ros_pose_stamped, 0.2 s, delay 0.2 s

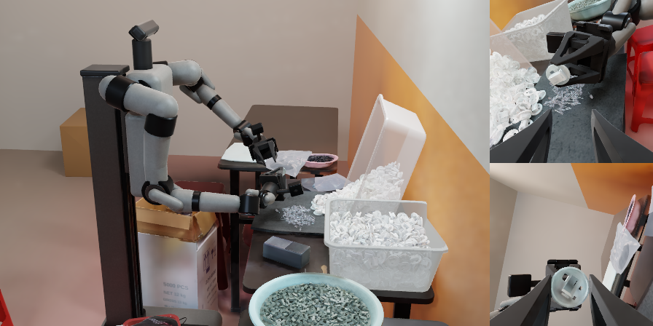R 426 65 130, 32 91 27, 27 19 -94, 31. L 380 150 141, 32 -92 -23, -92 -24 -31, 34. Camera 471 -1757 830, -9 94 -34, 100 9 0
right_pose: {position: {x: 0.4256, y: 0.0647, z: 0.1297}, orientation: {x: -0.601, y: 0.044, z: -0.209, w: 0.770}}
right_gripper: {position: 0.0314}
left_pose: {position: {x: 0.3802, y: 0.1501, z: 0.1411}, orientation: {x: 0.558, y: -0.552, z: 0.556, w: 0.273}}
left_gripper: {position: 0.0342}

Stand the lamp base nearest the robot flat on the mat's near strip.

right_pose: {position: {x: 0.4277, y: 0.0641, z: 0.1341}, orientation: {x: -0.599, y: 0.043, z: -0.210, w: 0.771}}
right_gripper: {position: 0.0263}
left_pose: {position: {x: 0.3905, y: 0.1416, z: 0.1331}, orientation: {x: 0.564, y: -0.434, z: 0.586, w: 0.387}}
left_gripper: {position: 0.0338}
